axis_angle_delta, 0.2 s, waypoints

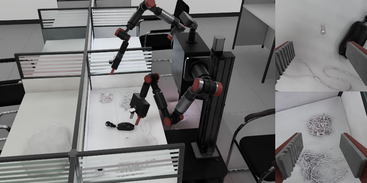R 495 -216 246, 40 -10 -91, -26 -97 -1, 46. L 379 220 137, 31 13 -94, 37 -93 -1, 64. Camera 500 1558 1275, -9 -82 -56, -99 11 0

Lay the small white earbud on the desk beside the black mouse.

right position: 0.0 0.0 0.0; rotation: -0.39 0.41 -0.82 0.1; gripper: 4.6
left position: -0.9 -0.3 1.7; rotation: 0.01 -0.13 -0.99 3.6; gripper: 7.0
